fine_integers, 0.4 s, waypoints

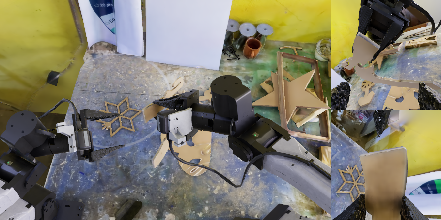R 223 12 273, 26 90 -35, 65 10 75, 36. L 164 102 263, 28 -96 -3, -89 -25 -38, 70. Camera -79 -32 834, 47 4 -88, 9 -100 0
22281,1177,27298,-10844,-21661,-16600,3558,16393,10167,26266,12745,-14097,16655,6974

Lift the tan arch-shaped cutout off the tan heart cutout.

19294,-2286,33511,-7672,-20159,-21157,0,16370,9834,27006,13899,-11977,14306,6965
